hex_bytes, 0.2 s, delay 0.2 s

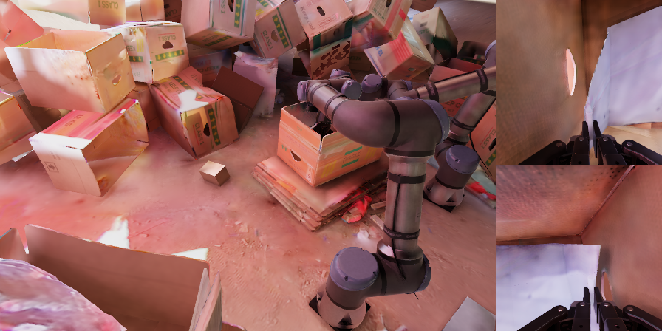R 535 751 1283, 12 89 44, 91 -28 32, 8. L 291 731 1063, -24 94 -26, 85 33 42, 8. Camera 940, 0 62 79, 100 0 0

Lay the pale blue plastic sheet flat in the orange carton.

7F47F18138018107E5FEC80781281C800800800FFF
